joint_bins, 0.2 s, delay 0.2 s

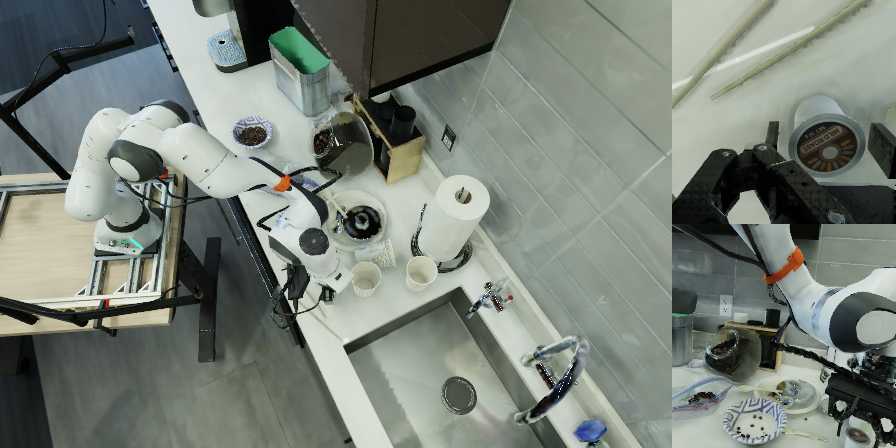R joints -5 34 -21 -101 21 137 -37, 630 -268 34, 10 1 -100, 0 100 1, 69. Camera 625 -707 1307, 2 46 -89, 100 -6 0

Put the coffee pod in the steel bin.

128 128 128 128 128 128 128 196
